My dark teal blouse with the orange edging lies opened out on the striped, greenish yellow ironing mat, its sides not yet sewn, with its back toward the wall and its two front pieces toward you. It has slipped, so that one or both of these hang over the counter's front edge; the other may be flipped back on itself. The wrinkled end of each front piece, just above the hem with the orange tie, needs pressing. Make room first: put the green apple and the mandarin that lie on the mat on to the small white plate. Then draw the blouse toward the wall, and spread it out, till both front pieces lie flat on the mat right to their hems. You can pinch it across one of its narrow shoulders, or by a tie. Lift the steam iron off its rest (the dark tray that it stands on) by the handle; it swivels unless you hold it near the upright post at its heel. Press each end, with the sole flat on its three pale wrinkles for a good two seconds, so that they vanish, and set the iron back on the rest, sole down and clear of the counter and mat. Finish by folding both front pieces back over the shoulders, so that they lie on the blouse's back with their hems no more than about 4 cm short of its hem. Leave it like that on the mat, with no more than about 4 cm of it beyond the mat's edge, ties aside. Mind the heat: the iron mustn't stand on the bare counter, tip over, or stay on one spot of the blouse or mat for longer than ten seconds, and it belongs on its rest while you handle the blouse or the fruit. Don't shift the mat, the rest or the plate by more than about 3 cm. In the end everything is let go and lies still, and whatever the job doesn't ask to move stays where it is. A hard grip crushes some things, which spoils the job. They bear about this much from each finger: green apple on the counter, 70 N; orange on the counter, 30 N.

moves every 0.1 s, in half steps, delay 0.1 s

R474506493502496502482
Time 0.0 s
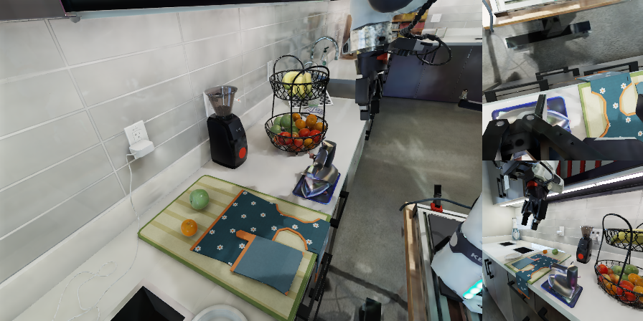C533 R577565396509596473433485427088e646484324

R446512488504494504482
R397524476508488508485
R359534465510484510495
R335542458512484510500
R325544456512484510500
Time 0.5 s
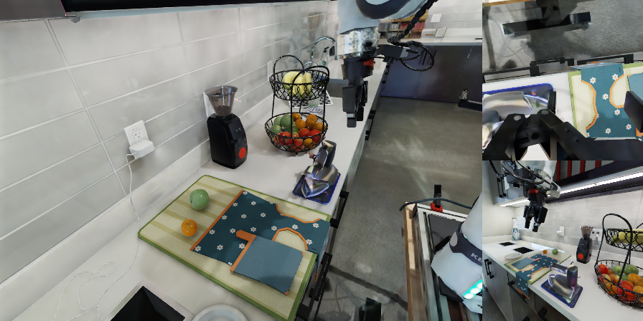C533 R561569392506597479441487421070e642483326

R323546458512484510500
R325542460512484510500
R323540466512484510500
R321540470512486512500
R319546473510486512500
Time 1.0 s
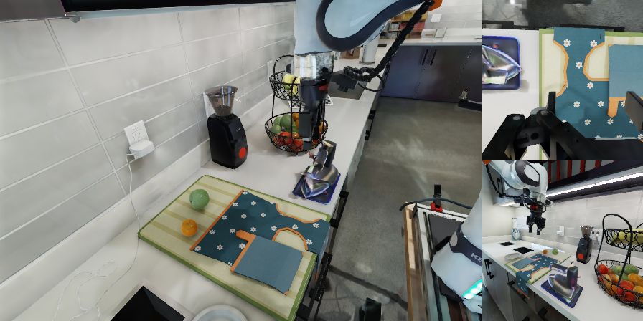C533 R533577385502599488452490413071e630481332

R317550477508486510500
R317556481508488510500
R316560485508488508500
R316568489508488508500
R316572493508488508500
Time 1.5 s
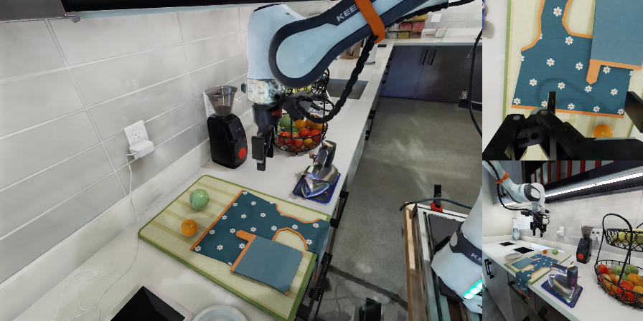C533 R502587380496600495462494408071e610482339

R316574499508490508500
R318578503510490506500
R320578508512490506500
R318578507512488506500
R332572508512490506500
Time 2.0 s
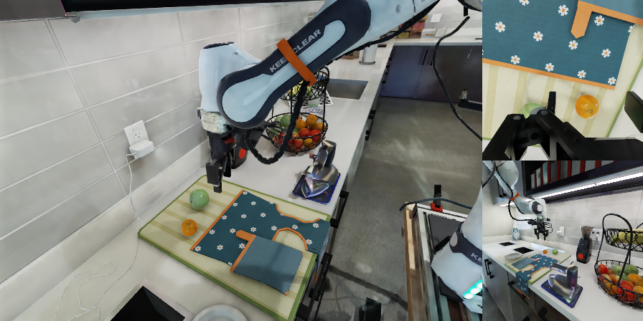C533 R469602378490600499472496404071e583493346

R346566508510492506500
R378550510508494506500
R402534510508496504500
R436516510506498502500
R460504509
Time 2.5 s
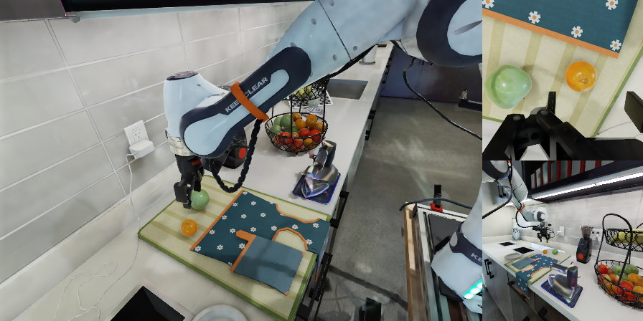C533 R451611378487599501477499403071e568505349

R478498505
R488496504
R494496502
hold
hold
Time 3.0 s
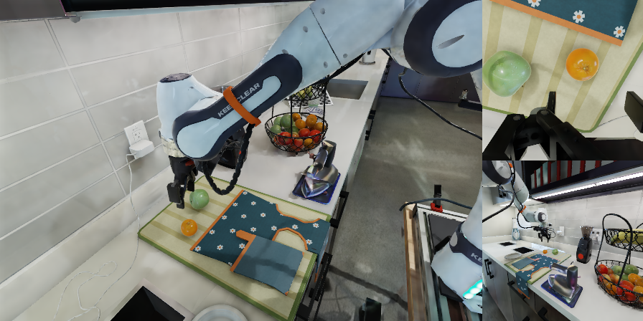C533 R446611379486599503477500403071e565508350

hold
hold
hold
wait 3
R498526500
R496554498
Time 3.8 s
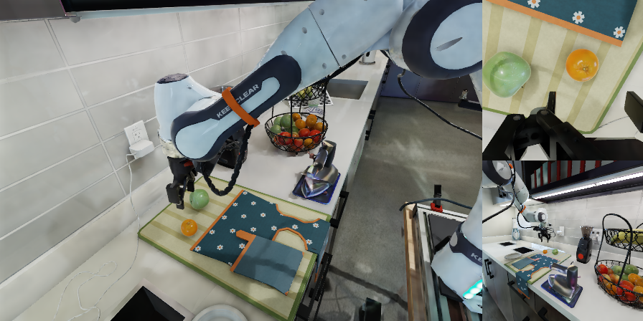C533 R447612379487599503477500403071e564510350

R492590496
R484616495
R480616497
R478606499502500506500
R476590503502500506500
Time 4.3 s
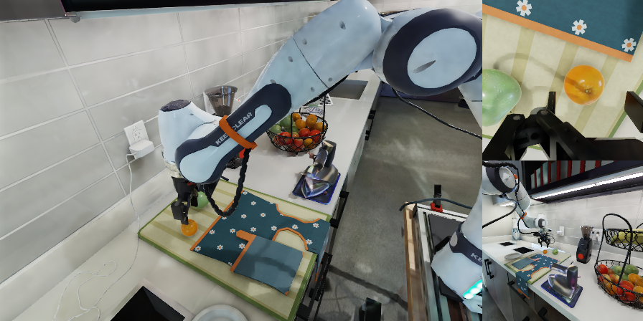C533 R447628377490599502477500403071e560515351

R474578505502502506500
R474564507502502506500
R476556507502500506500
R480536507504500506500
R482518507504500506500
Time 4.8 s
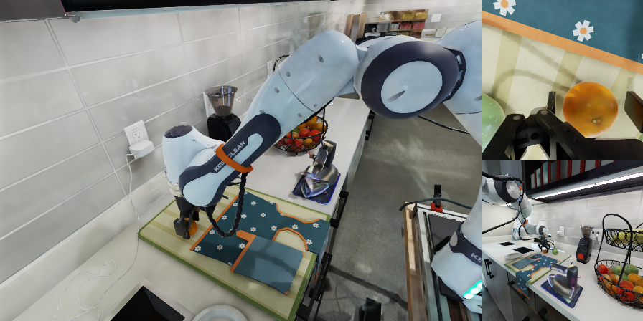C533 R445643377490599502477500403071e555523352

R484504505504500506500
R486498505502500506500
R490498506502500506500
R492500506
R494502504
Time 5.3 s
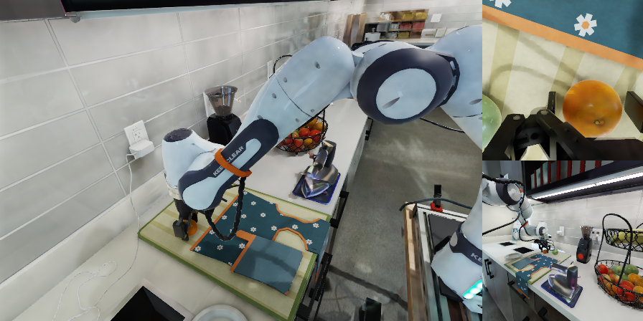C533 R444644378488599503477500403071e554525352

hold
hold
hold
hold
R504498498
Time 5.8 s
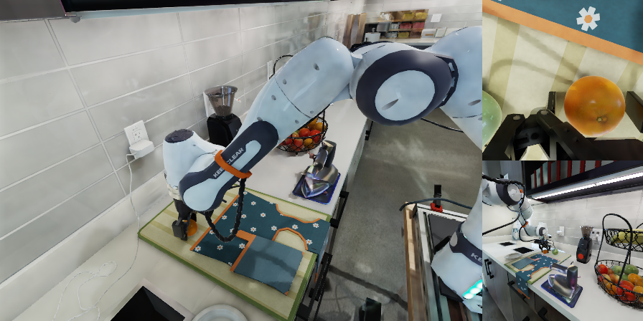C533 R443644378487599504477500403071e554525352

R504498498
R504498498
R504498498
R504498498
R504498500500500500473
R504496500500500500473
R502496500500500500476
R502496498500500500486
R502496498500500500495
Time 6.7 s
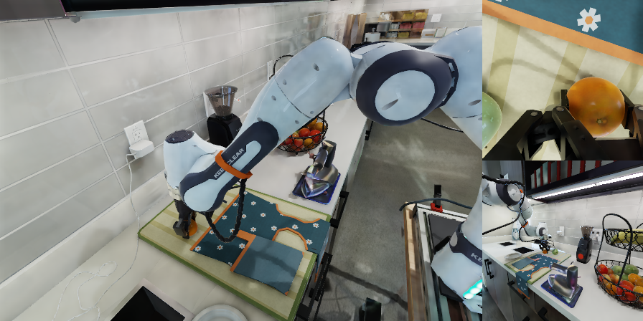C533 R443644378487599504477500403047e554525352

R502498498
R502498498
R502498498
hold
hold
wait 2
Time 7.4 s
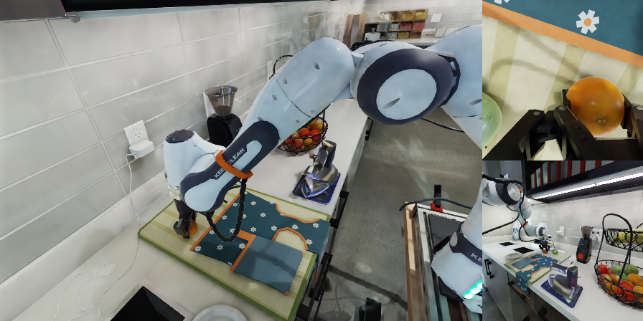C533 R443644378487599504477501403046e554524351

R502470500
R504442498
R513406484
R525382471
R546396436498498492500
R563418404496494490500
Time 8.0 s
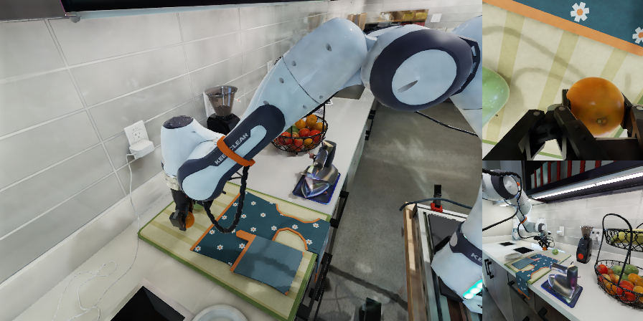C533 R443632376484599504477501403046e558518350

R579456369496492488500
R589484349496492488500
R596498339496490488500
R594500339498490488500
R588498345500490492500
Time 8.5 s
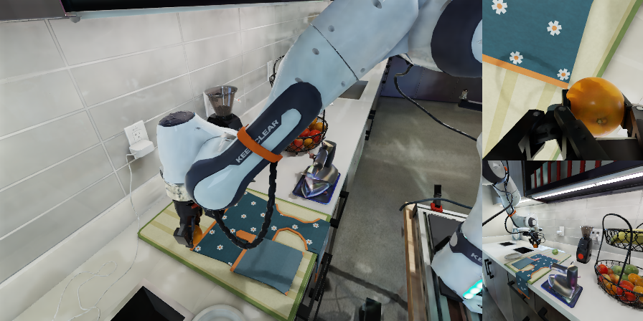C533 R455625351491600501482499402046e566505341

R583494349500490494500
R581494353502488494500
R579494353502488494500
R571500360502488496500
R565506366502490496500
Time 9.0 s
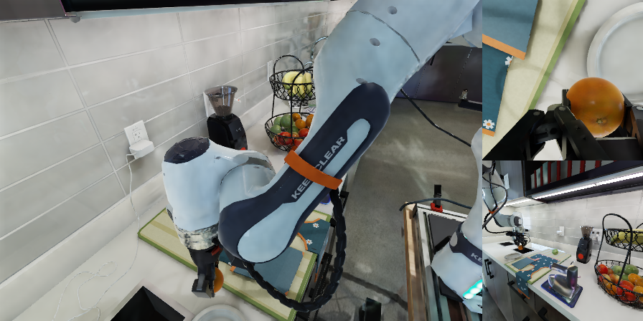C533 R471626320497600499489499401046e573498332

R548528400502492498500
R533546427502494500500
R513560462
R499566484
R486562494
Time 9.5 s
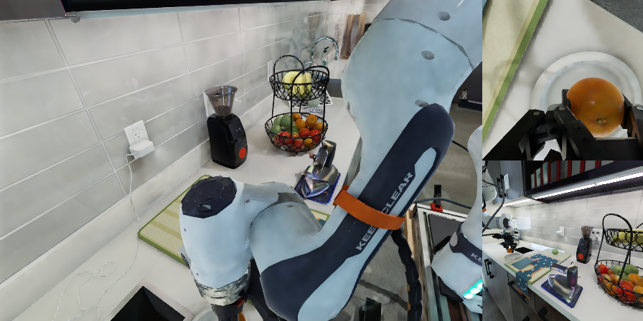C533 R482633303499600499493499400046e575497327

R480554495
R476546495
R476542497
R474540497
R474538495
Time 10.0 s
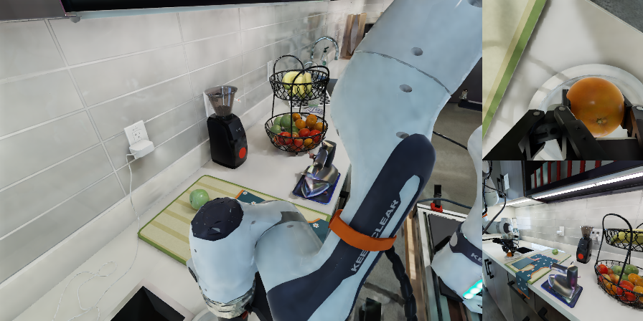C533 R483641303499600499493499400046e571500326

R474530495
R474520495
R472512495
R472508495
R472506495
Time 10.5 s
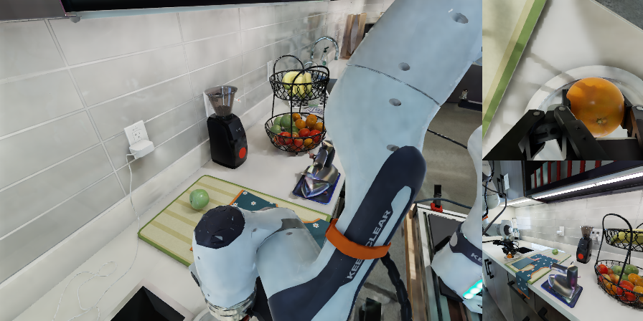C533 R483644303499600499493499400046e569502326

R472506493
R476506493
R482508493
R490506496
R496502498
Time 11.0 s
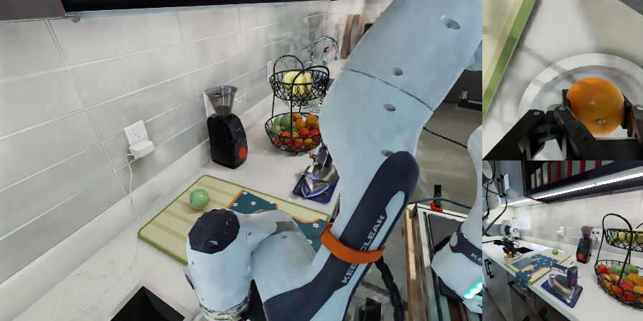C533 R480645302498600500494500400046e568503326

hold
R504496500
R506496500
R506496500
R506496500
R506496500
R506496502
R506496502
R506496502
R506496502500500498540
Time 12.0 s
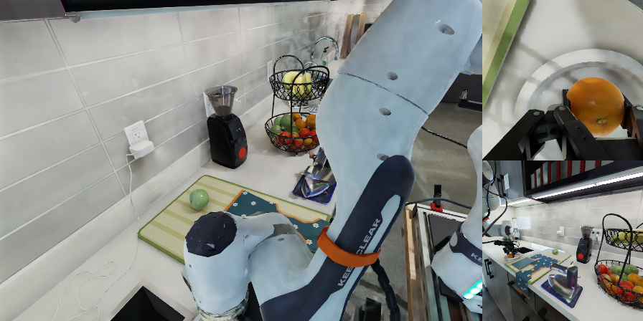C533 R479645302498600500494499400046e567504326

R506496502500500498540
R504494502500500500539
R502492502500500500530
R504464502500500500521
R504438504500500500513
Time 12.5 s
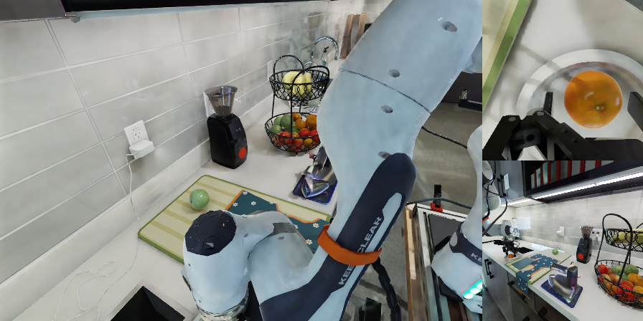C533 R479644302498600500494500400080e568503326

R504390510
R503354516498502500500
R496356546498510500500
R491372572496518502500
R478418613494528504500
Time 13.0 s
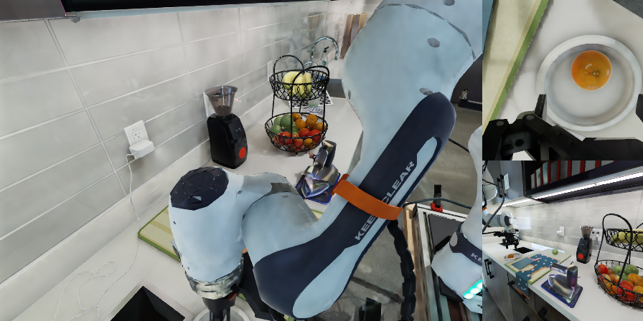C533 R478624306498600502491502400088e577496328

R467456643494536504500
R460484665494542504500
R454494668494546504500
R446494666494548506500
R438494660492550508500
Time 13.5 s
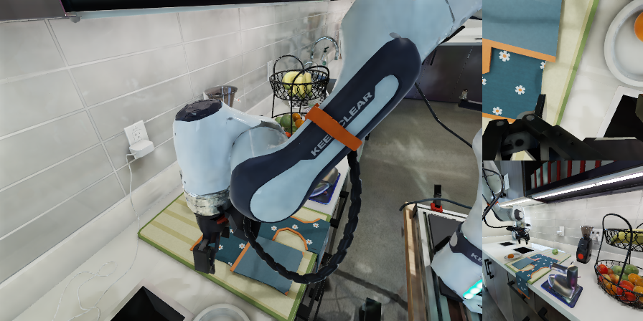C533 R473612339494600503464501407088e582492336

R434496658492550508500
R430500660492550506500
R428502664494550506500
R424502665494548506500
R422504665494548508500
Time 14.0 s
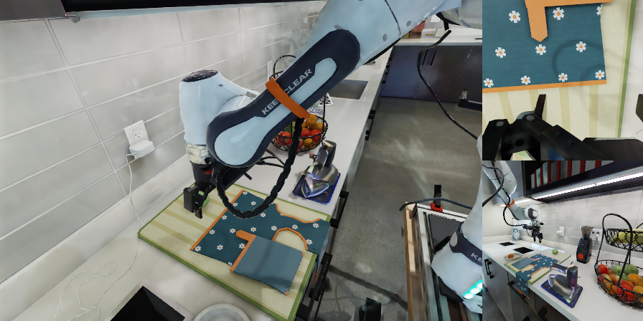C533 R466608369491600504439498421088e578495342

R422504667494548508500
R424506653494544506500
R427508641496540506500
R434512606496530506500
R443516576496522504500
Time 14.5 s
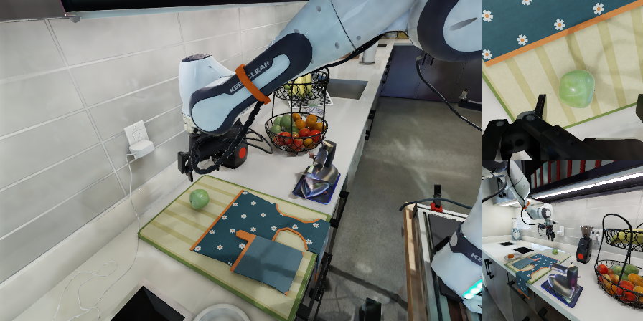C533 R457605401489599507418494443088e570503351

R455520540496512504500
R463520519496506502500
R470520505
R476518501
R478518501
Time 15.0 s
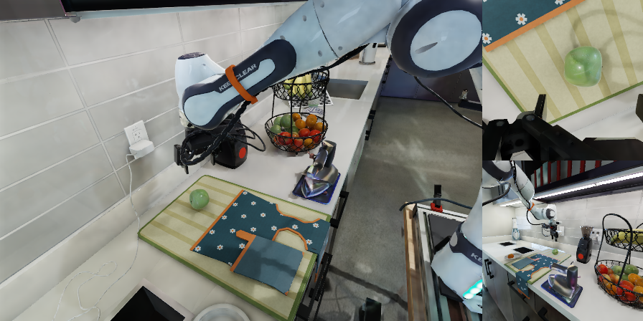C533 R454605406488599507415494447088e566508354

R480518501
R484518501
R488514504
R494506502
hold
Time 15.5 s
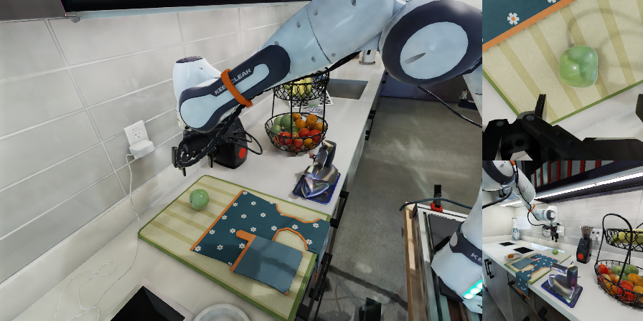C533 R451608407488599506414492449088e565510354

R502496500
R504496498
R504496498
R504498496
R504498496
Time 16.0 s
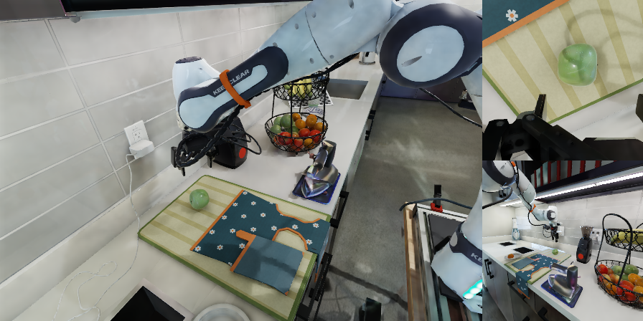C533 R451608407488599506415492448088e564511355

R504498498
R504498498
R504498498
R504498498
R500526500
R496554500
R490594504
R482626507
R474630511
R472622511
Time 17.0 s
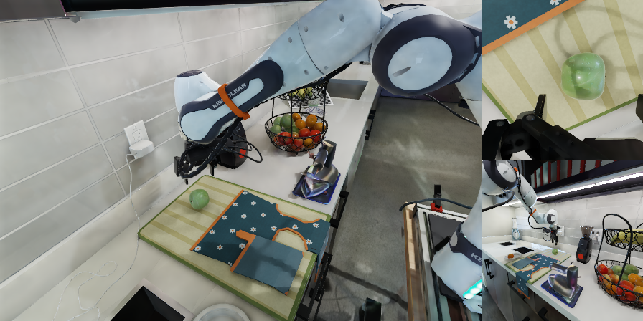C533 R452621407490599505415494448088e561516355

R470606511502500506500
R466592511502500506500
R464576511502500508500
R464566509500500508500
R468546509500500508500
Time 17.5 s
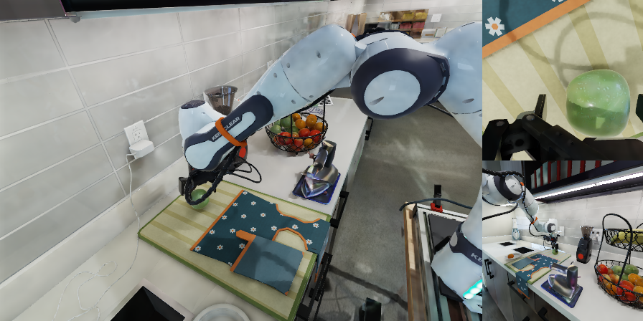C533 R451636407491599505415495448088e556524357

R472528507500500508500
R474514509500500508500
R476508507500500506500
R478508507500500506500
R480510507
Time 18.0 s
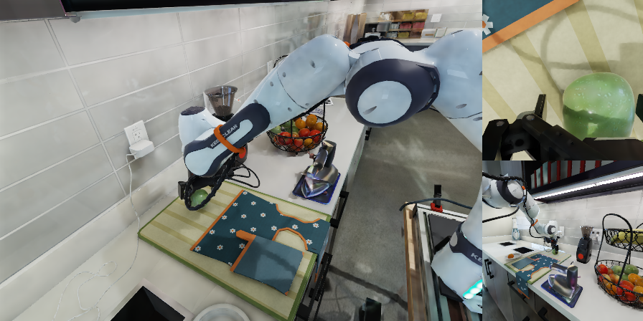C533 R449640407490599505415494448088e555527357

R484512505
R488510506
R494506504
hold
hold
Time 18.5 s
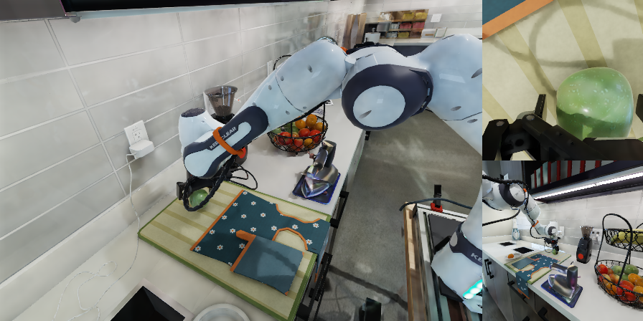C533 R447641408488599505415492448088e554529359

R500496498
R502496498
R504498500
R504498500
R504498500
R504498500
R504498500
R504498500
R504498500500500500460
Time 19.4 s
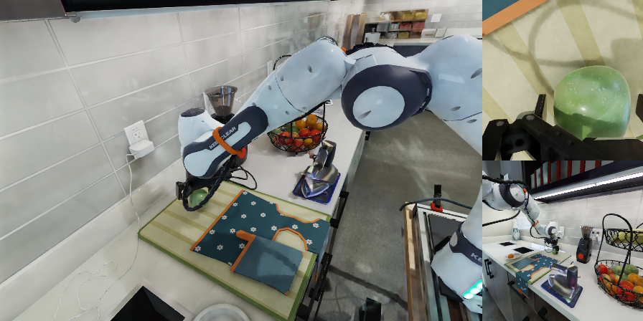C533 R446641408487599505415492448088e554529359

R504498500500500500460
R504498500500500500460
R504498500500500500460
R504498498500500500460
R504500498500500500460
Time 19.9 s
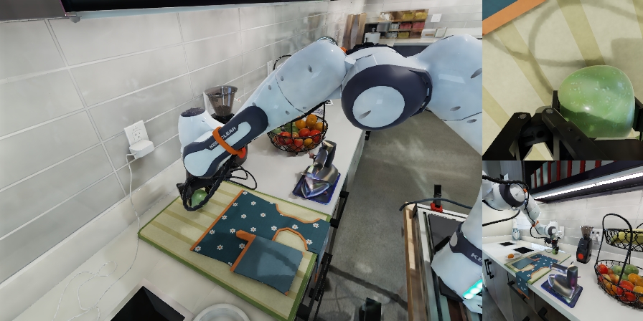C533 R447641408487599505415492448063e554529359

R504498498500500500460
R504498498500500500460
R504498498
R504500498
hold
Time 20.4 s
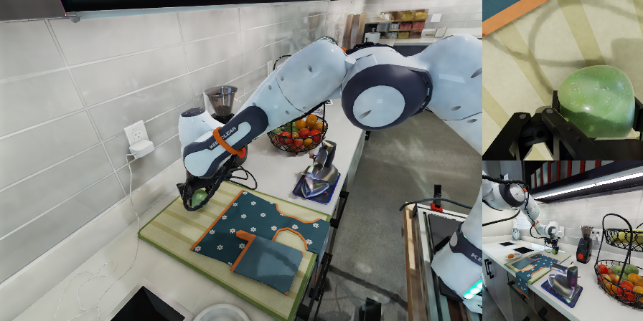C533 R447641408487599505415492448063e554529359

hold
R502470498
R504442498
R506398490500498500490
R513364480500496498490
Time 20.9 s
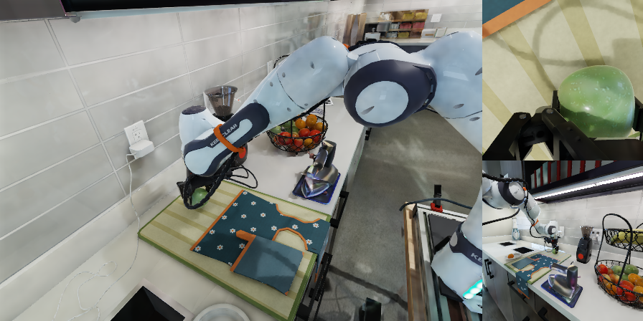C533 R447638408486599505415491448063e555526358

R522370447500488496490
R527388415500480494490
R535434371502470494490
R540470341502462492490
R542494323502456494490
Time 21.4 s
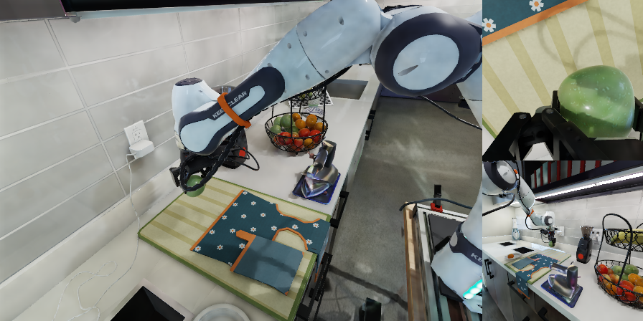C533 R449618396486599504421491439063e562513352

R540500323504454496490
R538500329504452498490
R536494335504452500490
R534492337504452500490
R530490339504454500490
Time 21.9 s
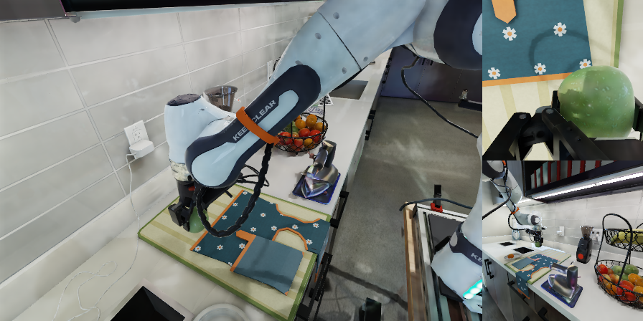C533 R455619360489599500444494417063e568503342

R528490341506454502490
R524490341504454502490
R522490341504454502490
R520490341504454502490
R513500352504458502490
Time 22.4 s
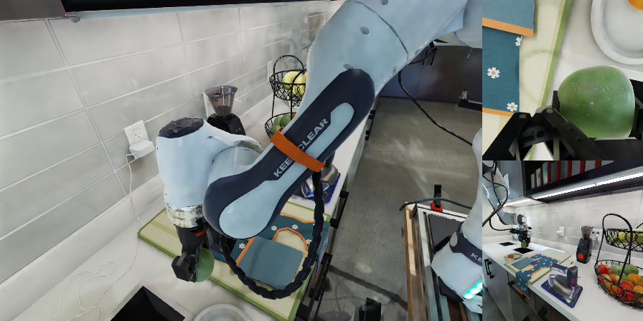C533 R462620327490600498472496404063e573499334

R509512362504462502490
R500542402502472502490
R492568436502482504490
R481584471502492504490
R474588491
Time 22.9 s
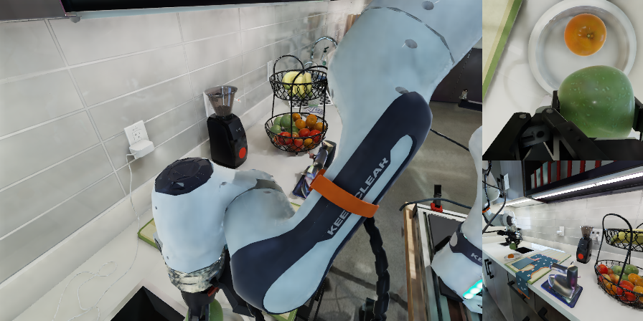C533 R468625303491600498494497400063e573499328

R470574499
R466556501
R466542503
R466536503
R466538503
